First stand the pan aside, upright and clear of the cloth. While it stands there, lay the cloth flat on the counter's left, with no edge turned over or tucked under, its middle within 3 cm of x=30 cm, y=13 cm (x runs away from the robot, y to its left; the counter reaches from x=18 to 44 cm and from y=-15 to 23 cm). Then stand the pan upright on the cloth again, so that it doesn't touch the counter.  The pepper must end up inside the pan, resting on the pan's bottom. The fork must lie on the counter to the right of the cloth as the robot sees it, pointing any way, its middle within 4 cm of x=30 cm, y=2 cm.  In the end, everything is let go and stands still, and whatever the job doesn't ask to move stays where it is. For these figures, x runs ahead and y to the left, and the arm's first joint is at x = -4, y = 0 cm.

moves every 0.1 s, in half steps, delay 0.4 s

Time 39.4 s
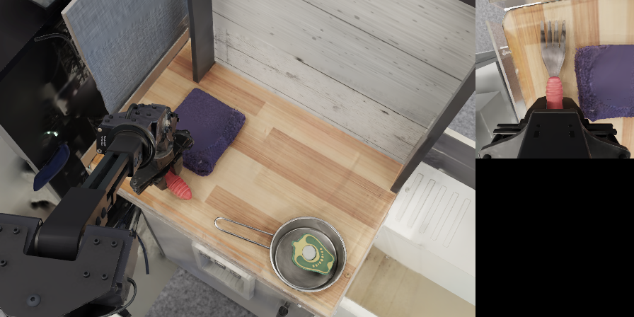C568 R477685320499600499432499426020

R504492502
R504492502
R502494502
R502496502
hold
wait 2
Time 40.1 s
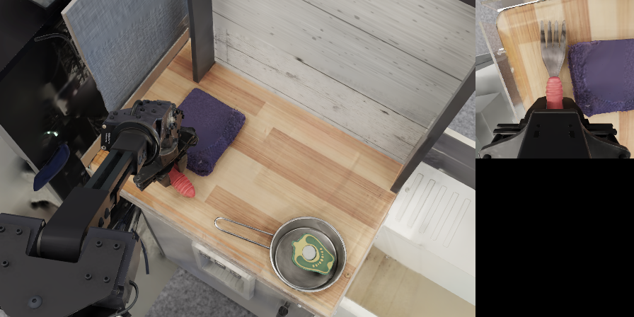C568 R478684321499600499430499429020

hold
R515498509500518500490
R527498520500534500490
R534502524498538500490
R534506522496538500490
R535510516496538500490
R537510514498538500490
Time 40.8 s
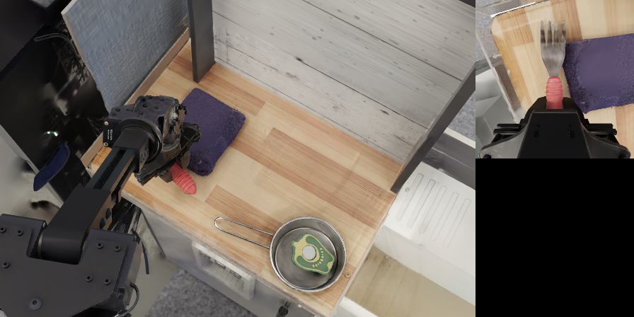C568 R480682323499600501424500435020

R536510502498538500490
R536510492498538500490
R531504482496538500490
R528502476496540500490
R526504476498538500490
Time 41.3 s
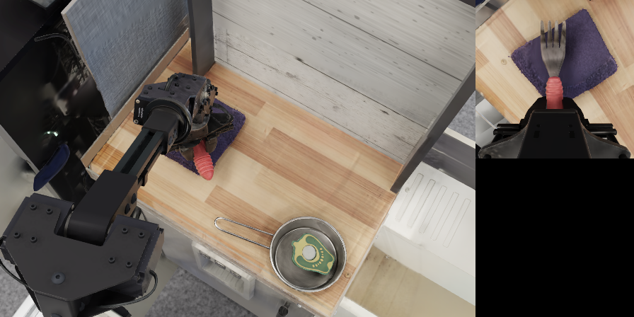C568 R489681328499600502405500468020

R524506476498538500490
R522508476498538500490
R521506481500538498490
R521510481498538498490
R519510483500536500490
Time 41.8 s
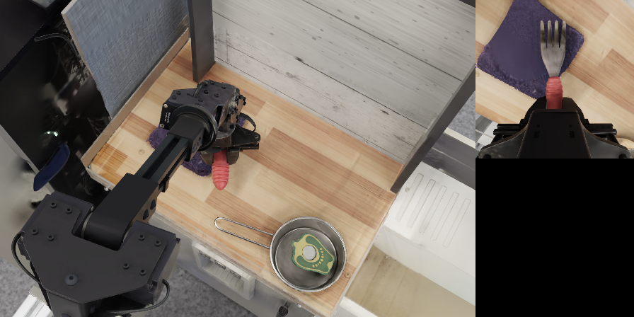C568 R496682324499600500400499508020

R515516485500536500490
R513522485500538500490
R507518489500522500490
R505518492500522500490
R503522492500532500490
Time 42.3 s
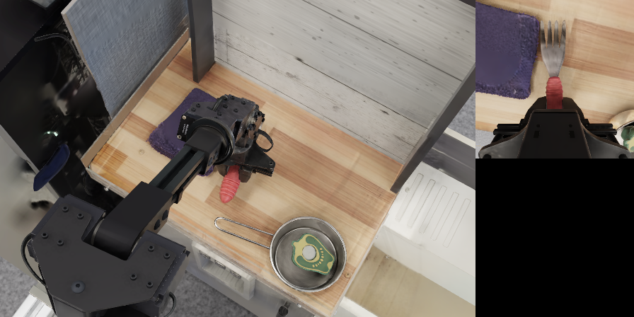C568 R501683320499600499408499539020

R501518492500520500490
R500520494498510500490
R500522496498512500490
R500524496498514500490
R500526494498514500490
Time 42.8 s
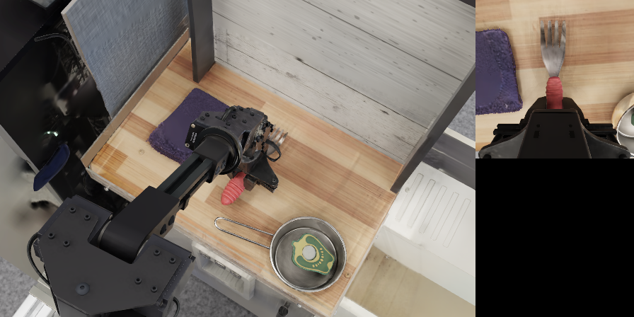C568 R503685318500600501422499563020

R500522494498508500490
R498516494
R498510496
R498510496
R498510496
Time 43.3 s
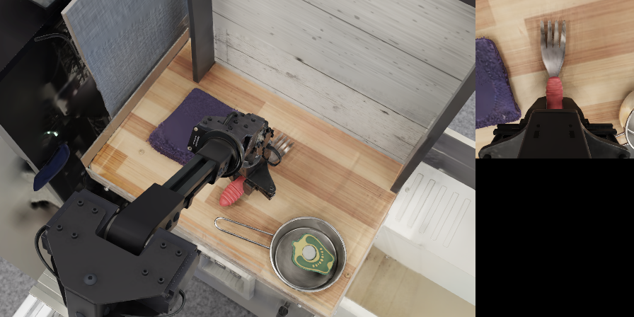C568 R503688318500600501430499571020

R500510496
R498508496
R498504498
hold
R500502500500500500514
R500500500500500500512
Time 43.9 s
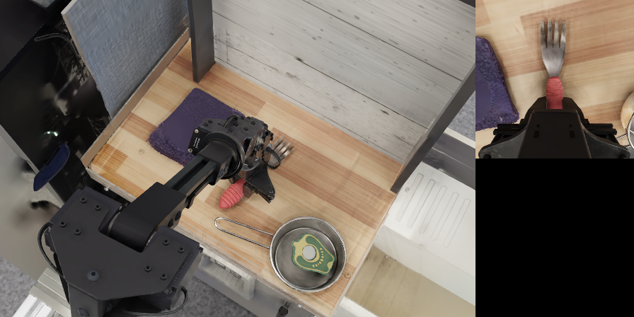C568 R503689318500600501430499572020

R500500500500502500508
hold
hold
hold
R502470502500510500507
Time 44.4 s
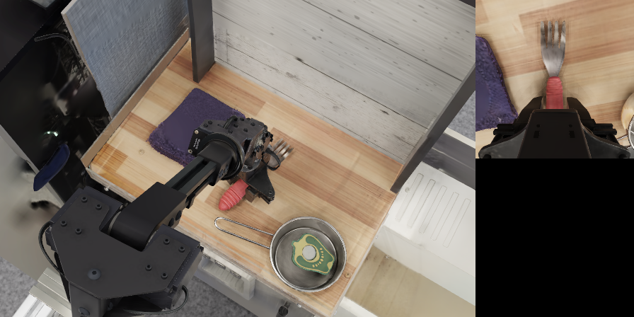C568 R503690318500600501431499572031

R502438504500520500507
R502436494500528500500
R505442488504536498500
R506462472502538498500
R510472463502540500500
R509482461500540500500
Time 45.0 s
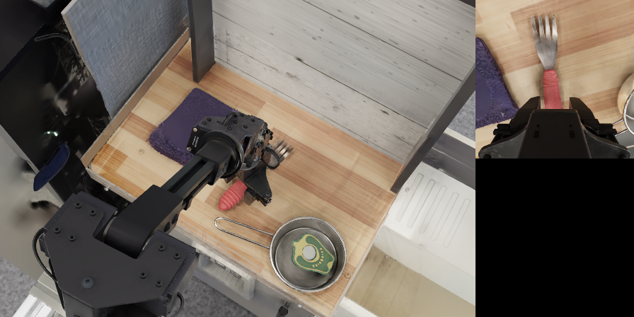C568 R502685317498600498439501579037

R512488463502540500500
R510494465502540500500
R508494465502542500500
R508494469502542500500
R508494475502538500500
